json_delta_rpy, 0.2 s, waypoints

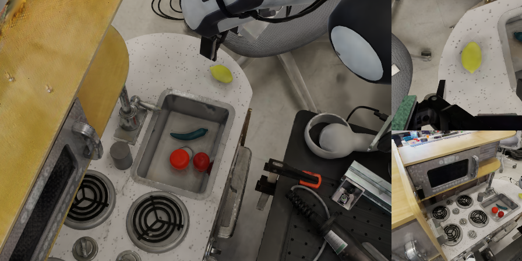R 548 -380 127, 0 0 -100, 26 97 0, 87. Camera 366 292 1067, 16 -43 -89, -94 -35 0

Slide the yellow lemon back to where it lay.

{"arm": {"position": {"x": -1.9, "y": 1.0, "z": -0.1}, "rotation": {"roll": -0.1, "pitch": 0.1, "yaw": 0.0}, "grip": 1.00}}
